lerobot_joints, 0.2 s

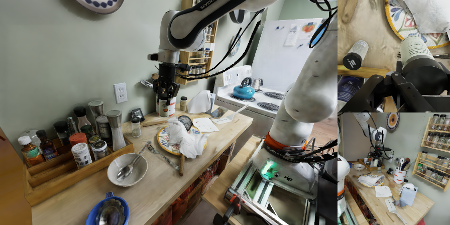R joints 8 -7 18 -130 12 126 -80, 445 251 225, -4 14 -99, -99 -13 2, 51. Camera 21 644 473, 62 -63 -46, -70 -72 4
{"j1.pos": 8.0, "j2.pos": -7.1, "j3.pos": 17.9, "j4.pos": -130.2, "j5.pos": 12.4, "j6.pos": 126.0, "j7.pos": -79.8, "grip.pos": 57}

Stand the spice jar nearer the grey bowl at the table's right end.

{"j1.pos": 3.8, "j2.pos": -16.1, "j3.pos": 11.9, "j4.pos": -137.8, "j5.pos": 13.7, "j6.pos": 124.7, "j7.pos": -82.8, "grip.pos": 12}
